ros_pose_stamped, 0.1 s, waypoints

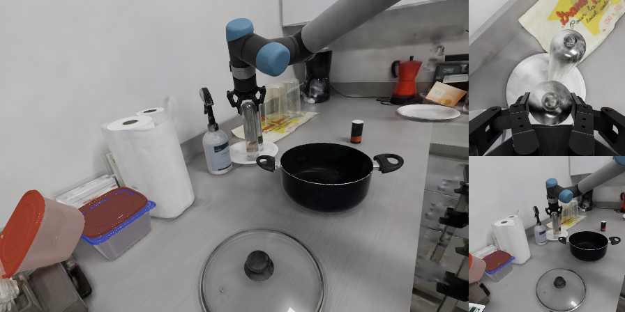R 819 -123 208, 27 -36 -89, -79 -62 1, 47. Camera 318 522 430, 61 -65 -45, -77 -63 -13
pose: {position: {x: 0.8189, y: -0.1233, z: 0.2080}, orientation: {x: 0.876, y: -0.424, z: 0.204, w: 0.104}}
gripper: {position: 0.0473}

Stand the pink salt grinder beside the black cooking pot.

pose: {position: {x: 0.8189, y: -0.1233, z: 0.2360}, orientation: {x: 0.874, y: -0.427, z: 0.208, w: 0.103}}
gripper: {position: 0.0072}
